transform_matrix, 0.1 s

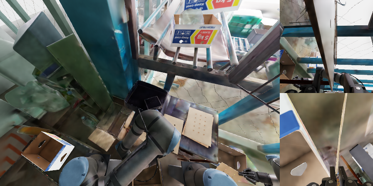R 31 -868 -406, 7 76 -64, -75 46 47, 9. L 136 -173 3, 39 -92 -10, 4 -9 100, 41. Camera 69 3 778, 56 7 -83, 8 -100 -4
right matrix: -0.654 -0.753 0.071 0.031 -0.451 0.464 0.762 -0.868 -0.607 0.466 -0.644 -0.406; gripper: 0.009
left matrix: 0.919 0.037 0.392 0.136 0.394 -0.088 -0.915 -0.173 0.000 0.995 -0.096 0.003; gripper: 0.041

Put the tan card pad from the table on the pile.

right matrix: -0.538 -0.843 0.032 -0.007 -0.502 0.350 0.791 -0.855 -0.678 0.409 -0.611 -0.372; gripper: 0.000
left matrix: 0.932 0.003 0.361 0.137 0.361 -0.016 -0.932 -0.172 0.003 1.000 -0.016 0.003; gripper: 0.026
